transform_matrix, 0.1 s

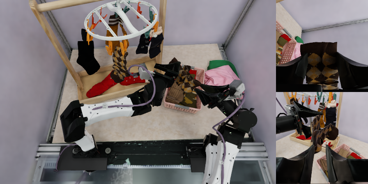R 196 -217 340, 74 64 21, 67 -74 -7, 30. L 292 -115 348, 95 -32 -3, -4 -20 98, 69. Camera -158 16 955, 48 4 -88, 0 -100 -4
right matrix: -0.115 0.667 0.736 0.196 -0.190 -0.742 0.643 -0.217 0.975 -0.066 0.212 0.340; gripper: 0.030
left matrix: 0.320 -0.038 0.947 0.292 0.925 -0.201 -0.321 -0.115 0.203 0.979 -0.029 0.348; gripper: 0.069

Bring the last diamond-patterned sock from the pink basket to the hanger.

right matrix: -0.112 0.668 0.736 0.196 -0.190 -0.741 0.644 -0.217 0.975 -0.068 0.210 0.340
left matrix: 0.258 -0.207 0.944 0.278 0.867 -0.382 -0.320 -0.087 0.427 0.901 0.081 0.361; gripper: 0.059
